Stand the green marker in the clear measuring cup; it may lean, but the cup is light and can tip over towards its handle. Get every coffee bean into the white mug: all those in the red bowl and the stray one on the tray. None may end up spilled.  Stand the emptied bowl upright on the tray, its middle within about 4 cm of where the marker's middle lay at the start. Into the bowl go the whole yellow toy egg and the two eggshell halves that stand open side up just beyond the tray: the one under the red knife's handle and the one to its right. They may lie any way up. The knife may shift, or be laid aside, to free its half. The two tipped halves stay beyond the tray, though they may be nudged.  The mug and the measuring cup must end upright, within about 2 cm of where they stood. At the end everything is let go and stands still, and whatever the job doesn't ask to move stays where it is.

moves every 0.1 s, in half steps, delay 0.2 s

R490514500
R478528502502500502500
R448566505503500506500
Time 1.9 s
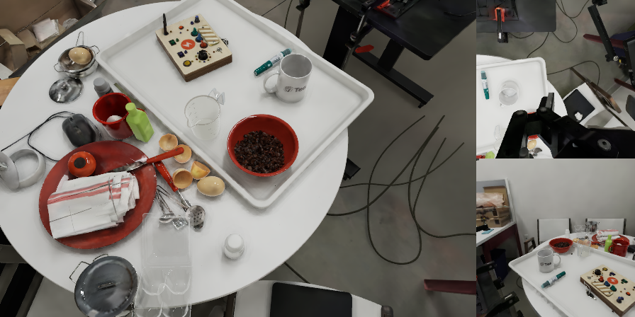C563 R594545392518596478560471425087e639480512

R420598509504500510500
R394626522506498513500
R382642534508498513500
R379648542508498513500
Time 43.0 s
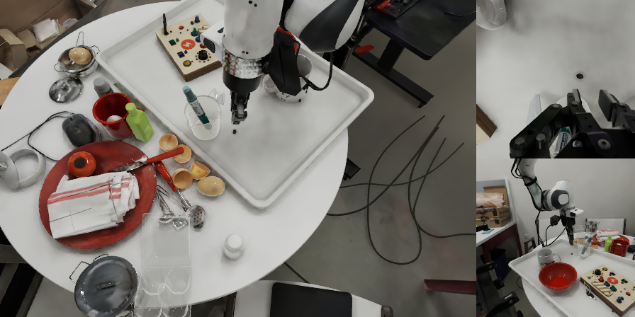C563 R500651357490599500503500400030e569509417

hold
hold
hold
hold
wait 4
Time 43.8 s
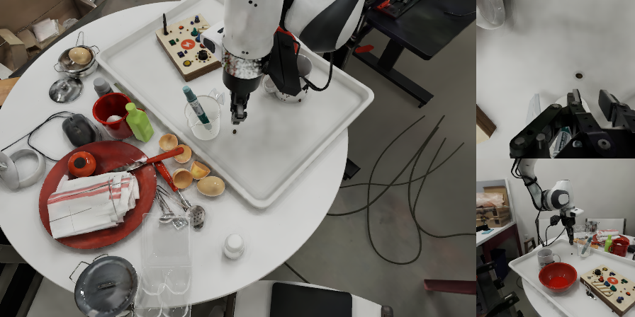C563 R500651357490599500503500400030e569509417

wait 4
R495514497
R489530492
R482562489
R475592486
R474600488
R476598490
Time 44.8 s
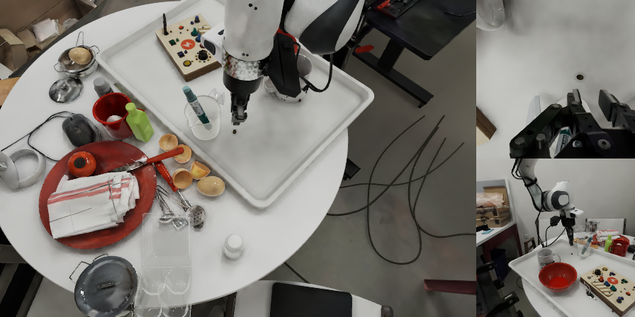C563 R500656358490599501503501400030e568513415

R483576493
R487556494
R491534493
R493522495
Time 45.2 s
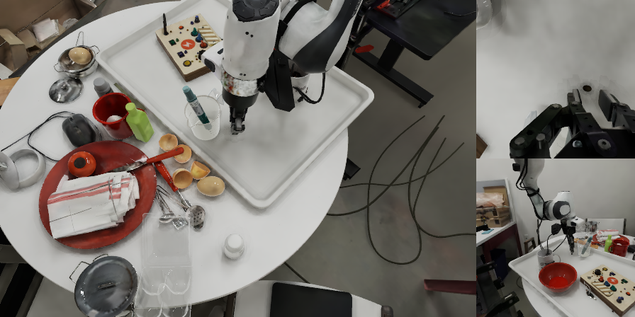C563 R499666359490599502503502400030e566519414

R493516495
R493514495
R493514497
R495514497
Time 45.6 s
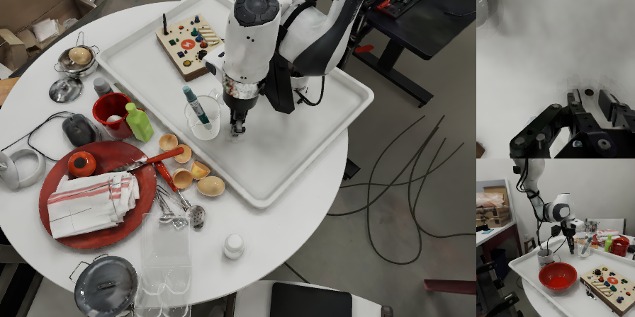C563 R499666359489599501503502400030e566520413

R495514497498502498470
R496516499498502498470
R495512497498502498473
R495508495498500500483
R497506496500500500492
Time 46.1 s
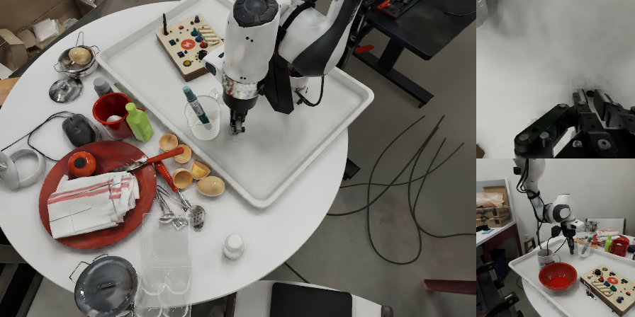C563 R499667359489599500502501400004e565521414

R502510500
R502510500
R502508500
R502508500
R502508500
R502508500
R502508500
R504502501
R507496503
R509484505500500500528
R511472506500500500528
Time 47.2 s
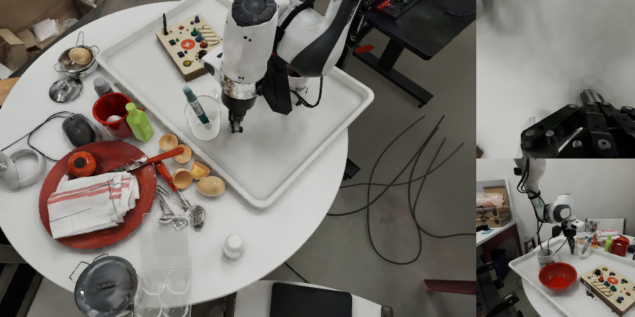C563 R498667358489599500502500400000e565521414

R513464506502498498526
R515454508502498498517
R513452506502498498507
R513454504
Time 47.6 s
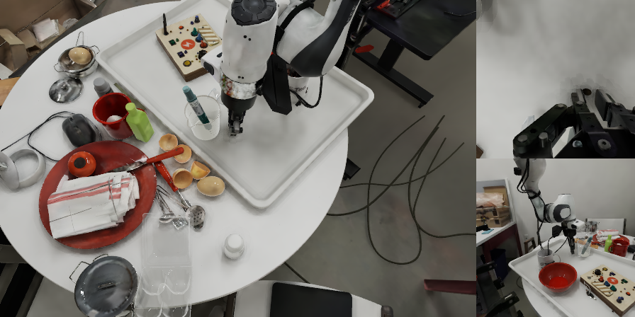C563 R498666358489599499502499400029e565520414

R515460508
R518468511
R521474515506498497500
R521476517506498497500
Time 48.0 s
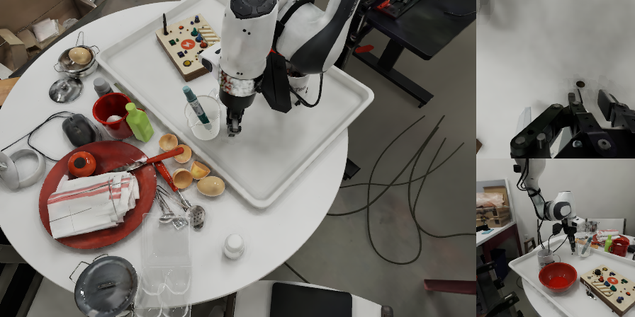C563 R497663356488599498502498400028e566519414

R521476517506498497500
R517476515506498497500
R508480513
R502486510
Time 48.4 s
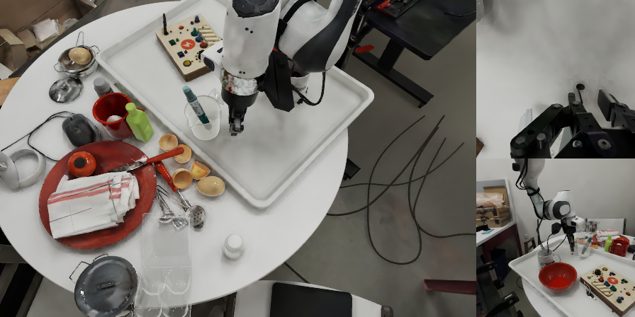C563 R499662357490599499502499400028e566517414

R499496506
R496504503
R496508501
R495506497
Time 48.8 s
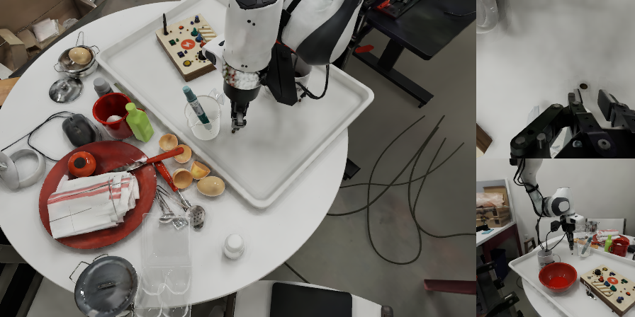C563 R500659359490599501502501400028e568515415

R495506495
R497506494
R495506495
R495506495
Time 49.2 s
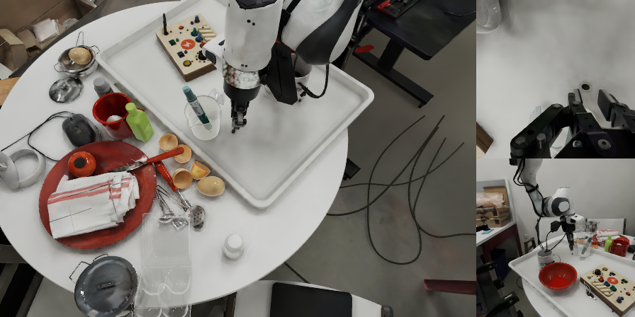C563 R500660359490600501503501400028e567515415

R495506495
R495506495
R495506495
R495504495
R495504495
R497502496
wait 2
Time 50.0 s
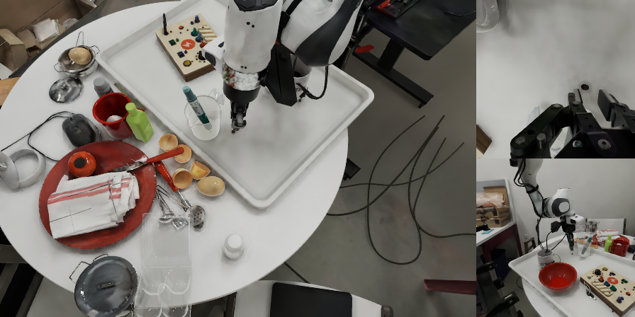C563 R500660359490599501503501400028e567515415

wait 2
R495506497
R491512493
R484528490
R478542491
R481548495
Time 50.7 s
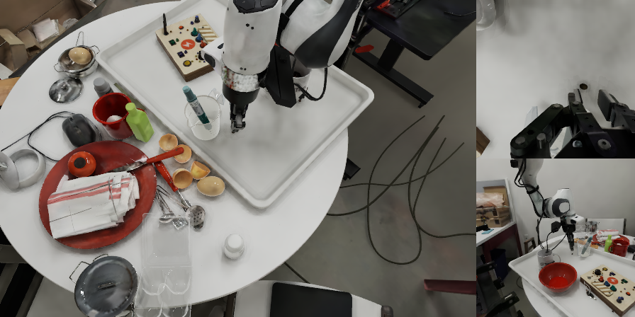C563 R499661358490599501503501400028e567517414

R486548498
R496536503
R505524507
R507512505
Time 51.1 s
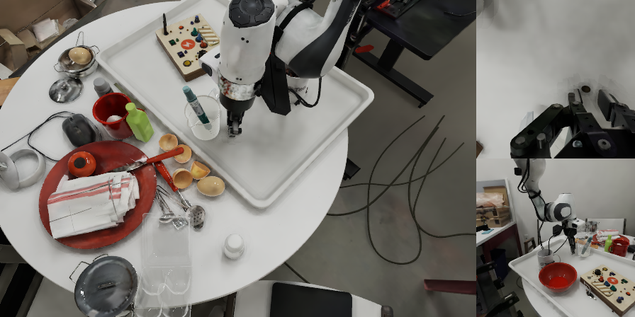C563 R497668358489599502503502400028e566522413

R507506503
R507506503
R507506503
R507506503
R507506503
R507506505
R507506505
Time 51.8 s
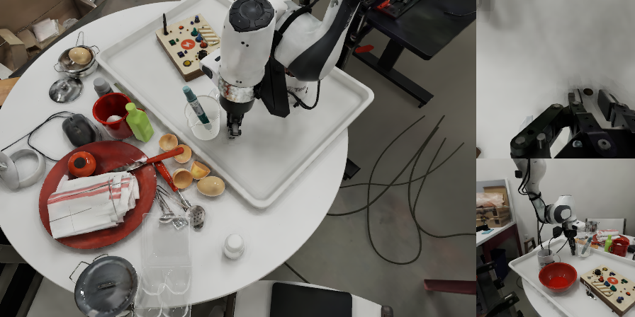C563 R497668358489599501503501400028e565523413

R509506505498500498472
R511508506498500498472
R511508506497500496475
R510508511499500496485
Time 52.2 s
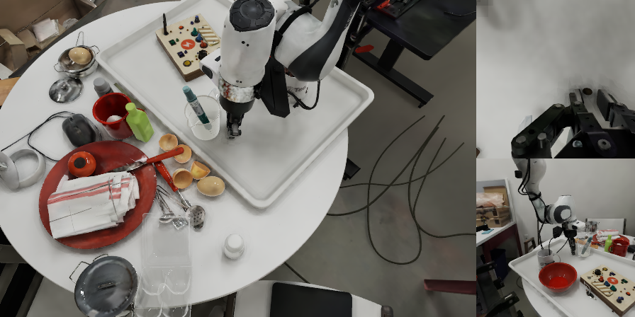C563 R497668357489599500503500400016e565523413

R511506508499500496490
R511506508499500496490
R511506508500500498490
R511506508
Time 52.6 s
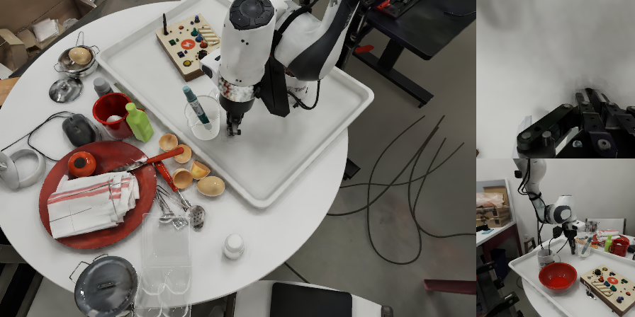C563 R497668358489599500503500400010e565523413

R511506508
R511506508
R511506508
R511506508
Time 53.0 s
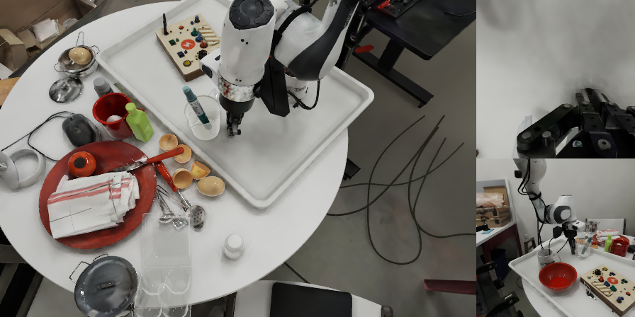C563 R497668358489599499503499400010e565522413

R516492514
R521476517
R532436523
R541394530
R547350529
R552318530
R567320550505500493490
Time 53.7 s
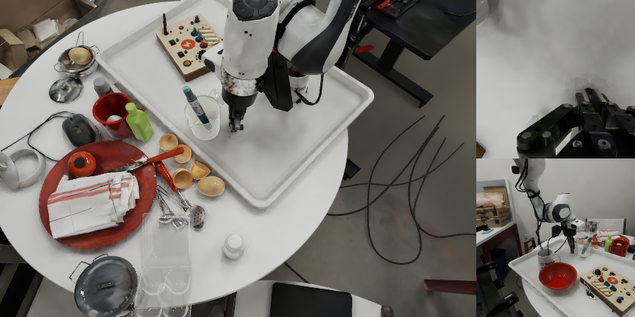C563 R499662359489599498503499400010e567515415

R584334567508500489490
R605360594512500484490
R620378612514500484490
R632390626513500482490
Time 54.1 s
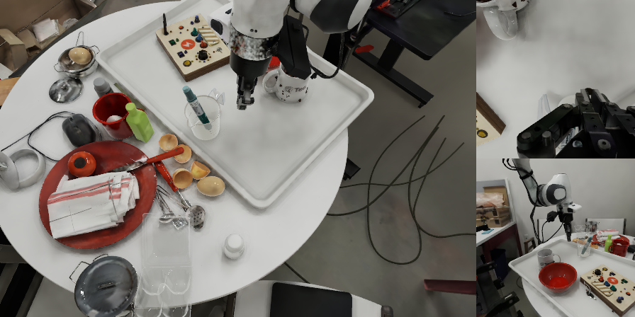C563 R506640362491600498502498400010e574498423

R640390633513500482490
R630410625512498484490
R618430614512498486490
R589492587510500488490
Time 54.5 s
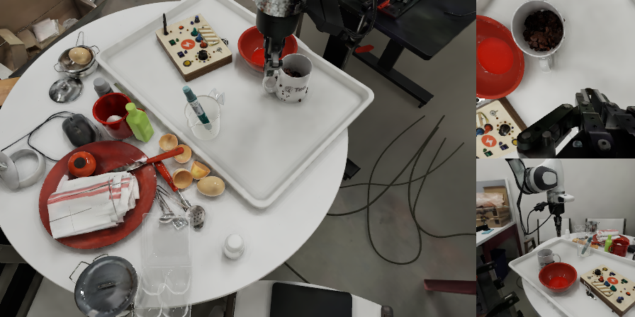C563 R525628378501600502502502400010e582483434

R561550561509500492490
R539592542507500495490
R526620524506500497490
R519616517
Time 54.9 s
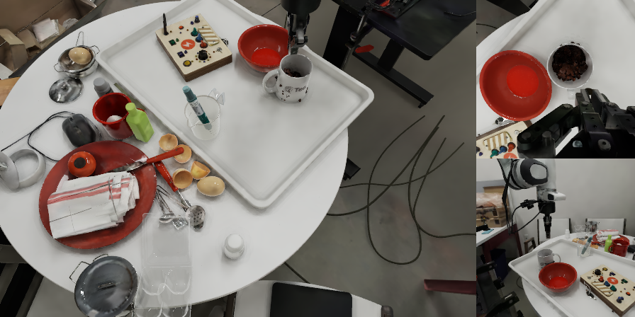C563 R534633387505600506503506400010e584481436

R513604516
R508572513
R506546509
R503520504498502498514
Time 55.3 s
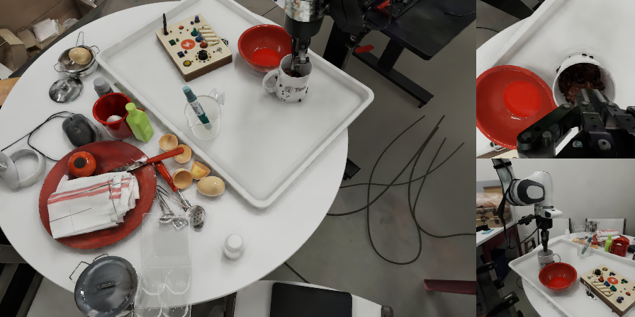C563 R538649391506600508503508400010e580487430

R502504502498502498514
R500496500498502498514
R500494500498500500505
R502494498
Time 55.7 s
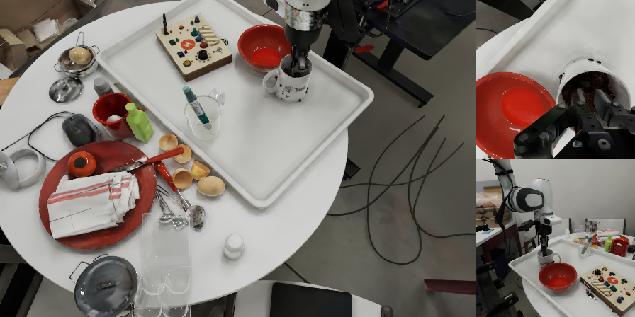C563 R538651391506600508503507400025e579490428

R502494500
R504494499
R502494502
R502494502
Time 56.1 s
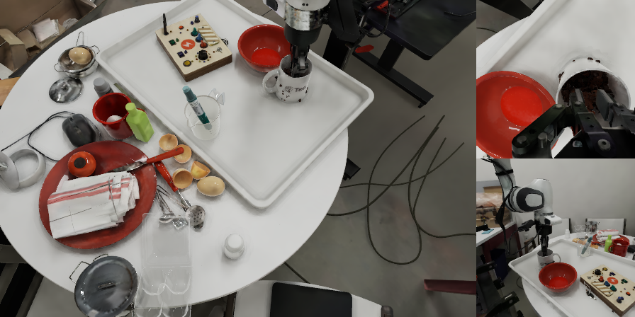C563 R538651391506600507503507400024e579489428

R502494502
R502494502
R502494502
R502492500
R502492500
R502494500
R502496500
R500498502
hold
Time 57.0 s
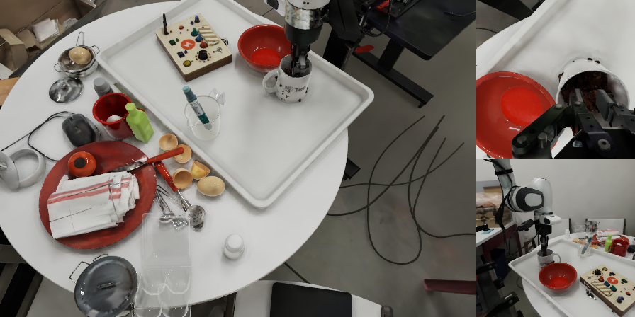C563 R538650391505600507503506400024e579489429

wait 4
R503486504
R505470507
R499444496500494500500
R490420486500488502500
R456432444497472507540
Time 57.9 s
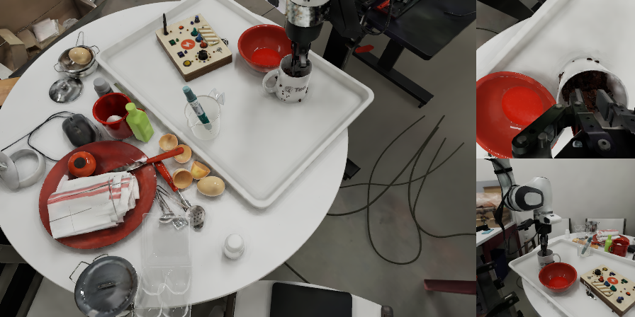C563 R538648391505600506503505400024e580487430

R426454407496460511540
R400486373494448515540
R383514353495442517540
R374538340497436519532
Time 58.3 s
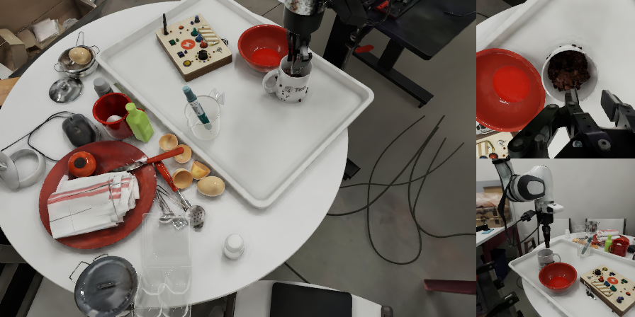C563 R529637377499600499522500402049e580486431

R371556335497434519523
R369564335497434519514
R369566335495434519505
R371564335495434519500
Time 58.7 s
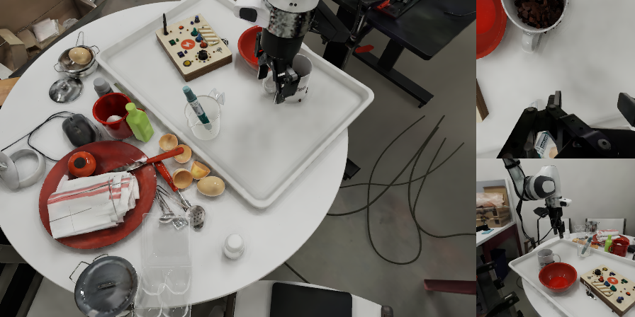C563 R515638358491599493548499412077e575494426

R373562334493434519500
R378560336493436519500
R380560335493438519500
R408556373496450515500
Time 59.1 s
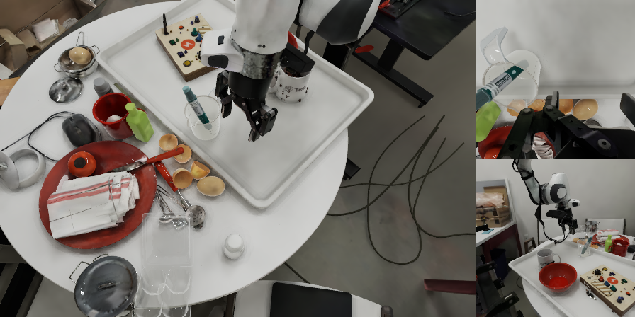C563 R498642336485597484573500432077e566510419

R436552407498460512500
R464546443499476508500
R484538464501484504500
R494532477502490502500
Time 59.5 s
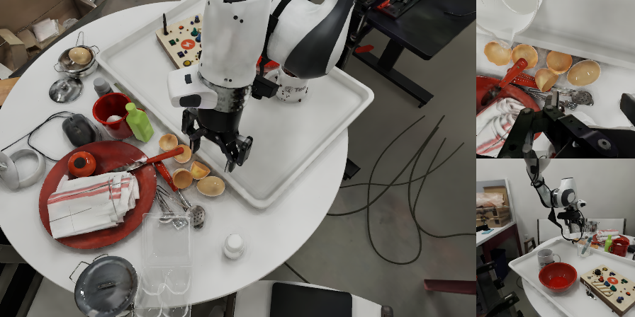C563 R486645322482596477585503448077e559524417

R499526484504492501500
R502526488504494501500
R504526489506496501500
R505524491
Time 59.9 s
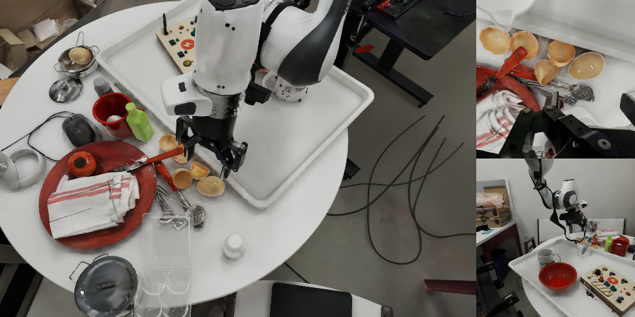C563 R485646320483595476587503450077e558528416

R501518492
R499508494
R499500496
R500496498
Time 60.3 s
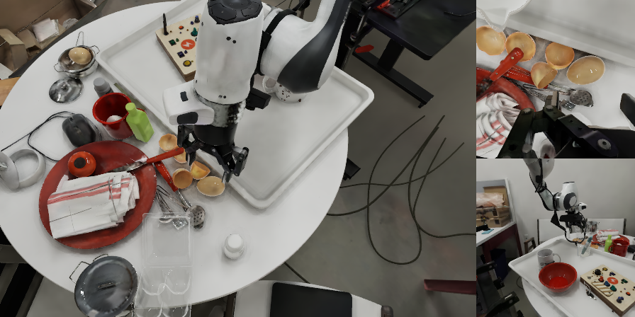C563 R486650319483596477588504452077e558531416

R500494502
R501496504
R499498506
R499498506
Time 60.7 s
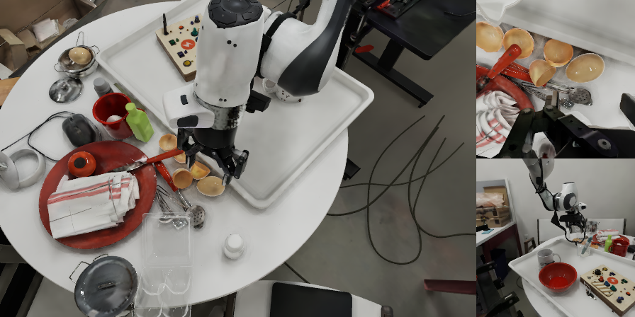C563 R486649318483596477588504452077e558532415

R501498506
R501498506
R503498504
R503498504
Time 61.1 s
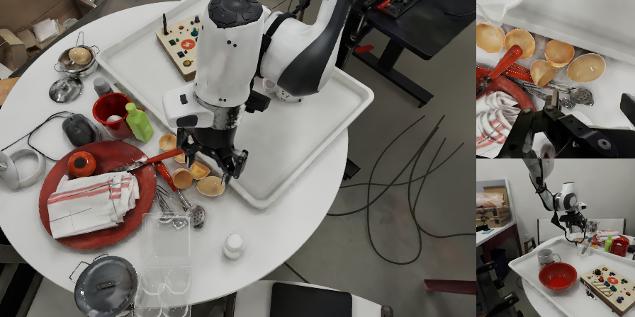C563 R485649319482596477587504451077e558532415

R503498504
R503498504
R503498504
R503498504
R503498504
R503498504
R503496504
R502496502
hold
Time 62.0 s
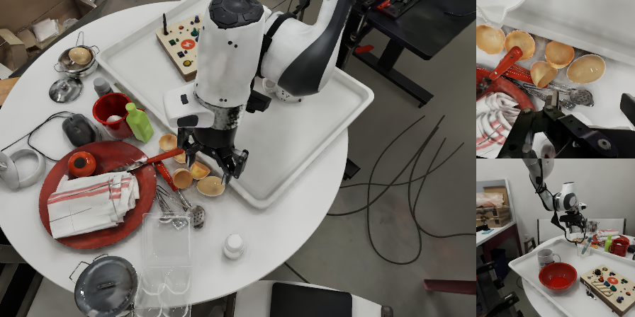C563 R486649319483596478587505451077e558531415

hold
hold
hold
hold
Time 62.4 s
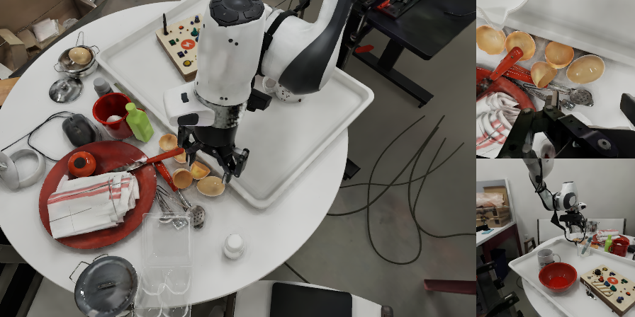C563 R486649319483596478587505451077e559531415

R492510489500496500500
R484520478502494500500
R481540471506488499500
R475560460508482499500
R477574461506482499500
R480580465502486500500
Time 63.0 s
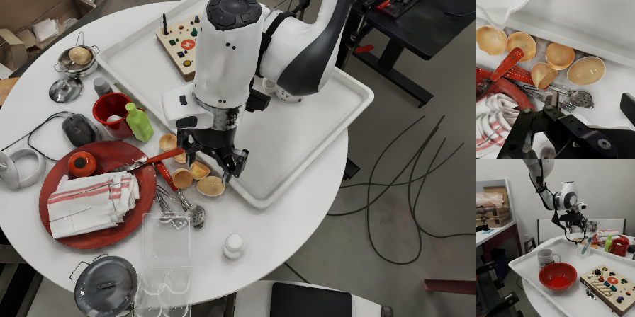C563 R485650319484597481588506453077e558535415

R486574474498490500500
R489566480496492501500
R491556481496492501500
R491548483496494501500
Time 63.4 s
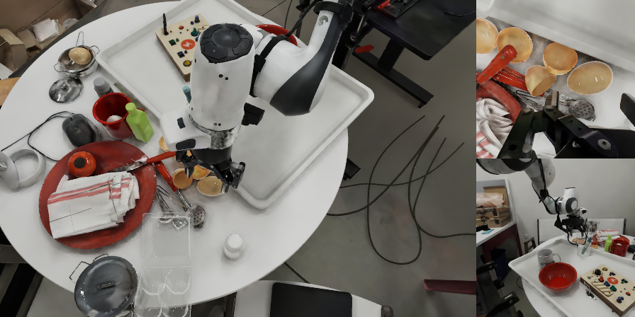C563 R485661318485598484590506457077e558546413

R493538485496494501500
R496532488496494501500
R499522494496494501500
R501516496496494501500
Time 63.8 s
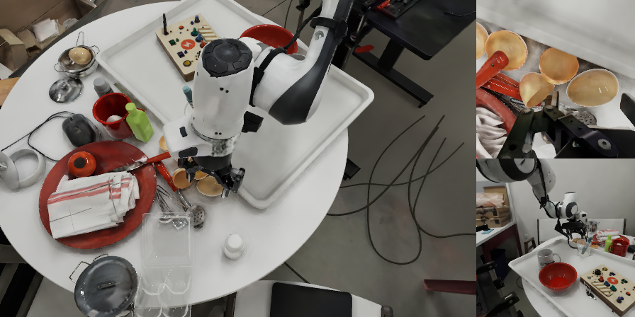C563 R485665318485598484590506457077e558551413

R499512496496494501500
R502512498494494501500
R501510496494494501500
R501508496494494501500
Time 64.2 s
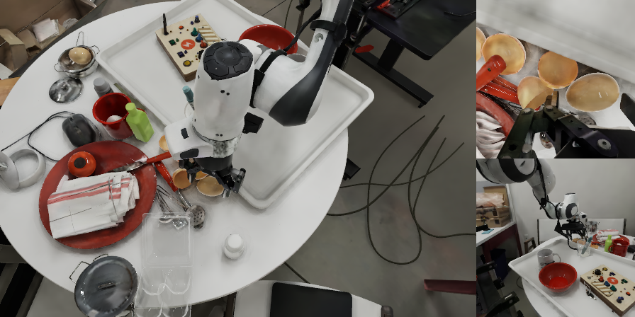C563 R485666318485598484590507457077e558551413

R499506496496494501460
R499504496496494501460
R499504496496494501460
R500504498496494501460
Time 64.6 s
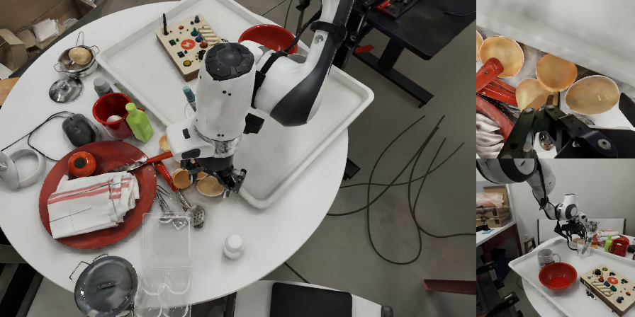C563 R485666318485597483590507457064e558551413

R500506498496496499460
R500504500498498498460
R502504500498498498460
R502504500
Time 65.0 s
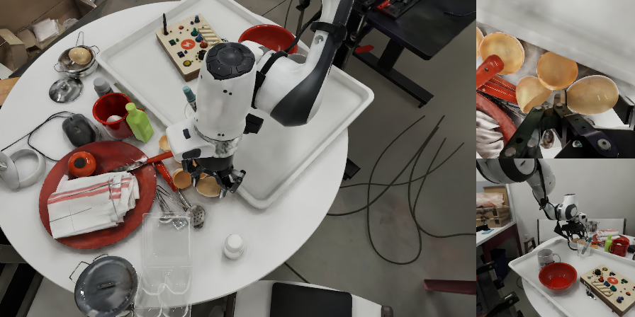C563 R485666318485597482591507459060e558551413

R502504500
R502504500
R502504502
R502504502
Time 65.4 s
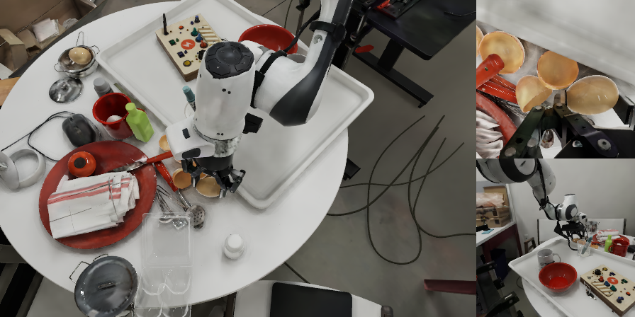C563 R485666318485597482591506459060e558551414

R502504502
R502504502
R505492505
R508480509
